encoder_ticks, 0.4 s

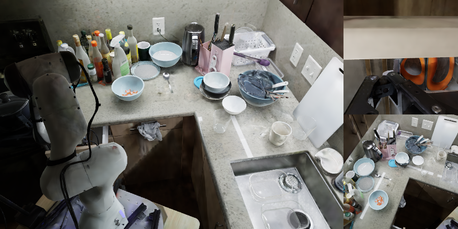R joints 50 39 3 -135 10 175 13, 281 380 -114, -5 4 -100, -50 87 6, 73. Camera -285 -382 1015, 64 24 -73, 35 -94 0
2617,2496,2085,515,2162,4040,2202,73

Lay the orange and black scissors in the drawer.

2619,2503,2080,525,2158,4037,2207,33
